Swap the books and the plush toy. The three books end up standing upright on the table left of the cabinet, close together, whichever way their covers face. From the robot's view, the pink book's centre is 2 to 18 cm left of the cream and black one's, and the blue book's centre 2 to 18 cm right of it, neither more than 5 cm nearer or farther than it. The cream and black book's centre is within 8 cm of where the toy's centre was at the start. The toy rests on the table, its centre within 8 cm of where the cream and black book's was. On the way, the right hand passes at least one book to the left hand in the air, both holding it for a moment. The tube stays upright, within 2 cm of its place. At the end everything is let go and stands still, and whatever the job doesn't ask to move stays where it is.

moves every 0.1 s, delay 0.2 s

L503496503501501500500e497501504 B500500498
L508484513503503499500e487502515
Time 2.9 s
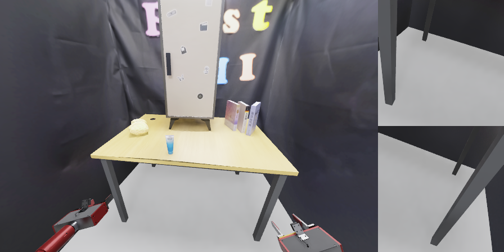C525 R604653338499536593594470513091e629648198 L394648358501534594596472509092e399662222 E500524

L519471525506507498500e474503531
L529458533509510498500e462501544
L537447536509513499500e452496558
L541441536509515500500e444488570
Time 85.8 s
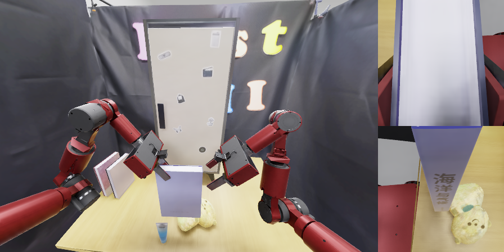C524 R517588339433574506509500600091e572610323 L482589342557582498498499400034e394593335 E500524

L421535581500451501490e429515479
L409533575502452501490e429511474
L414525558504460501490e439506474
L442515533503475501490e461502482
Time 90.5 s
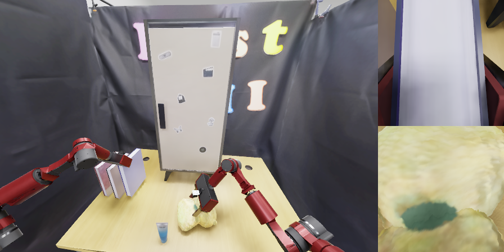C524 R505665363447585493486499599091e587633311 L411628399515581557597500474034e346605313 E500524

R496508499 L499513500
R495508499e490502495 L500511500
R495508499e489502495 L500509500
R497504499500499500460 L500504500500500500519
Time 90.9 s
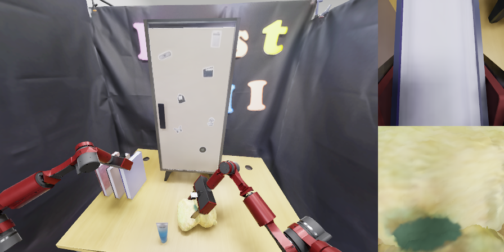C524 R502669363448585493484499599091e585633310 L411634399515582556597500474034e346607311 E500524

R499500500500499500460 L500501499500500501519
R500500500500500500460 L500501499500500501511
R501500500500500500460
R501500500500500499464
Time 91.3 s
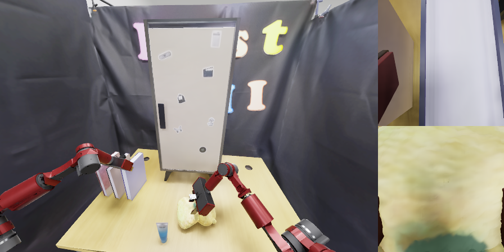C524 R501670362447585492484499599046e583634308 L411634399515581557597500474054e346608311 E500524

R500500500500500499471
R500500500500500500471
R500500500500500500471
R500494500 L499494499500500500511
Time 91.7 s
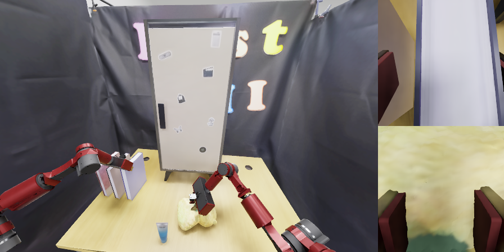C524 R501670363448585492484499599029e583634309 L411634399515581557597500474054e346608311 E500524

R500488500 L499488498500500500511
R500486500 L500486498
R500486500 L500487497
R500486500 L499486497
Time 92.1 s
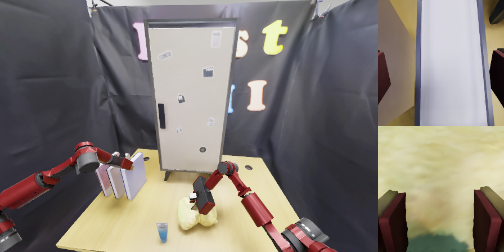C524 R502667362449585492484500599029e583633310 L411630398515581557596501474064e346606312 E500524

R500487500 L499486498
R500487501 L499486498
R499486500e492496501 L499487498
R499486500e491497500 L499487498
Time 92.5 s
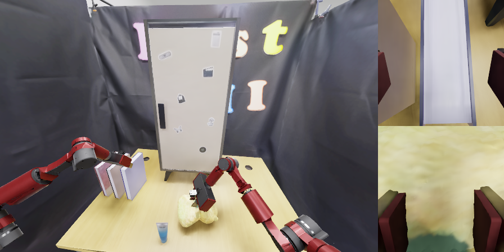C524 R502662363449585492484499599029e582631311 L411625397515581557596501474064e346603313 E500524

R499486500 L499486497
R500492500 L500492498
R500498500 L500498500
hold
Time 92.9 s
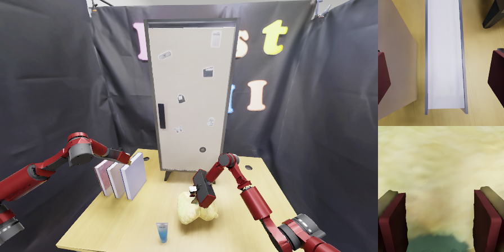C524 R502657362448585492484499599029e581630312 L411620396515581557596501474064e346601314 E500524

hold
R515502510500507499490e508503498
R554508533500522498490e528512493
R602513553501538495490e549520486
R634514555502546493490e559522480
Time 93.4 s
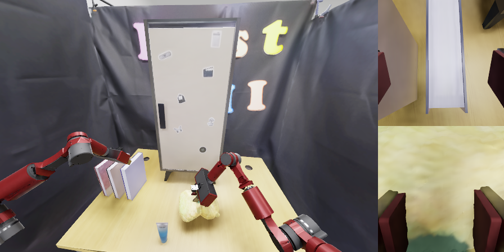C524 R511657369449586499499500600029e587632310 L411620396515581557596501474064e346601315 E500524

R636511542503544493490e556519478
R595506523502529495490e538512483
R538503507501511498490e515504493
R507500501
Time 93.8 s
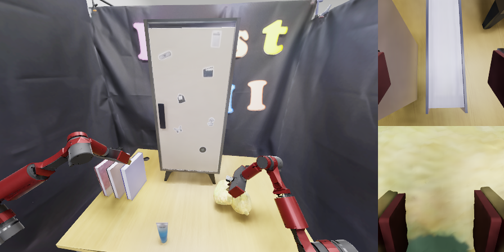C524 R559662386464589527552495585029e604639304 L411620396515581557596501473064e346601315 E500524

hold
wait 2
R506499509500504500490e500497503
R523497533501516502490e499492509
R545496557501530503490e499486515
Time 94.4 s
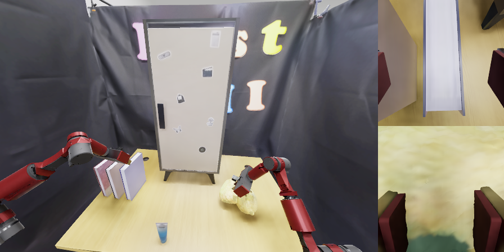C524 R565662388467589530558494581029e607638304 L411620396515581557596501474064e346601315 E500524

R563496570501538503490e499479521
R572496570503540504490e499476523
R573499561503539504490e499476521
R565499547502533502490e499476520
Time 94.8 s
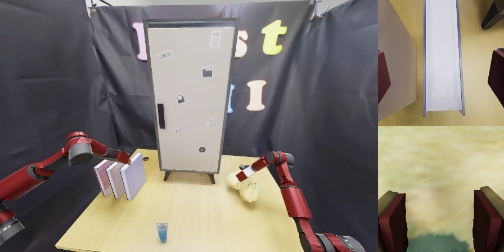C524 R591661416484587547592496539029e607631310 L411620396515581557596501474064e346601315 E500524

R549501532502525502490e499480516
R528499519502514501490e500488509
R509500506500504500490e500495504
R502500501
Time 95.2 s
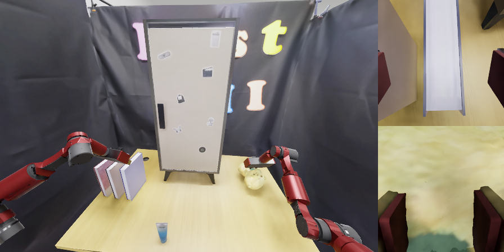C524 R612661430501585553600499501029e607624317 L411620396515581557596501474064e346601315 E500524

hold
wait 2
R500505500 L497495498
R500510500 L494491496
R500511500 L492489495
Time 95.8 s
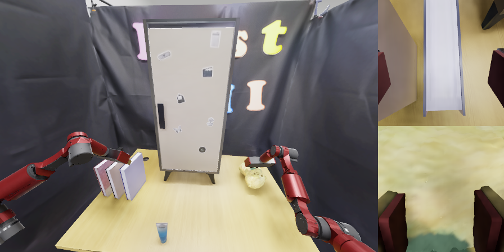C524 R612661431500585553600499501029e607623317 L410619396515581557596501474064e345600314 E500524

R500513500 L492489495
R500513500 L492490496
R500513500 L492490496
R500510500 L493489495
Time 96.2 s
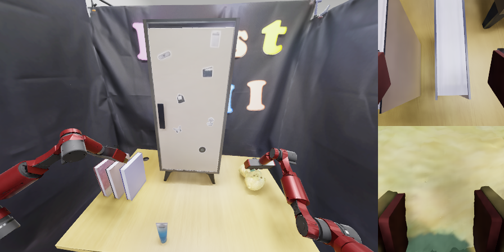C524 R613666431501585553600499500029e607624317 L407615394515581557597500474064e343598314 E500524

R500508500 L492489495
R500505500500500500537 L495494498
R500501499500500500537
R500500500500500500523
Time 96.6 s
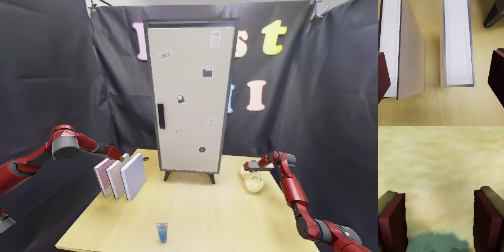C524 R613670431501585553600499500043e607625316 L404611392515581557597500474064e341595313 E500524

hold
hold
hold
R500494498500500500526 L497495498
R500489497500500500526 L494491496
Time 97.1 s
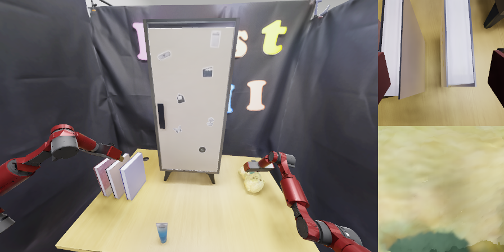C524 R613670431501585553600499500066e607626316 L404611392515581557597500474064e340595313 E500524

R500488496500500500505 L493490495
R500487496 L492490495
R500487497 L492490496
R500488497 L492489496
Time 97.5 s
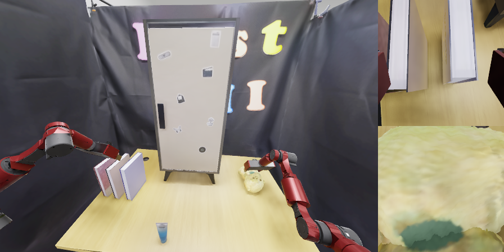C524 R613666430501585553600499501092e607626316 L402608390515581557597500474064e338593312 E500524

R500487497 L492489495
R500487496 L492489495
R500487496e495499501 L492490496
R500488497e494498501 L493490496
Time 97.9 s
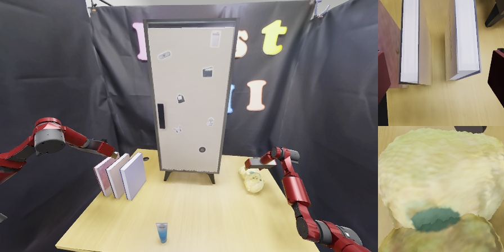C524 R612660428500585553600499501092e606625316 L398603388515581557597500474064e336590311 E500524

R500488497 L493489495
R500487497 L492489495
R500487496 L492490495
R500487496 L492490496
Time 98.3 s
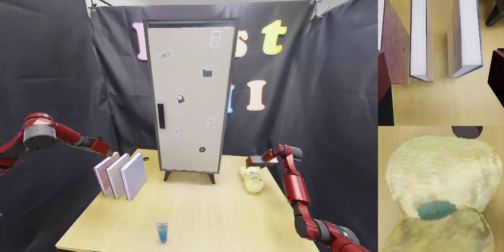C524 R612655427500585553600499500092e605625316 L395599387515581557597500474064e334587310 E500524

R500493498 L496494498
R500498500 L499498499
hold
hold
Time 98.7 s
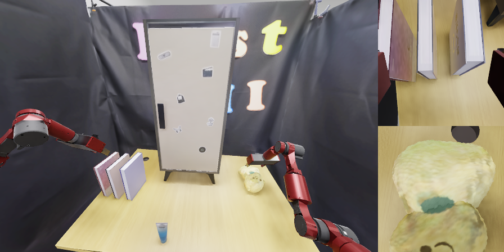C524 R612651426500585553600499500092e605624317 L393596385515581557597500474064e332585309 E500524

hold
hold
hold
hold
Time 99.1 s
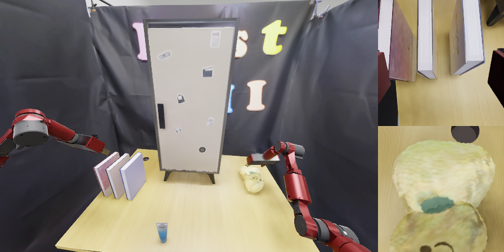C524 R612651426500585553600499500092e605624317 L393596385515581557597500474064e332585309 E500524

hold
hold
hold
hold
